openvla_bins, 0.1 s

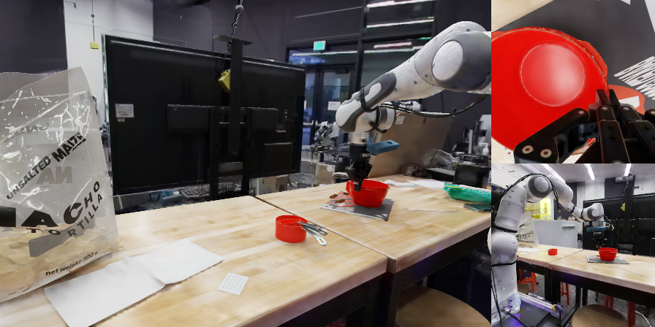R 418 89 1061, 4 97 22, -83 15 -53, 4. Camera 330, 4 -98 -17

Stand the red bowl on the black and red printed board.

128 127 130 129 128 128 9
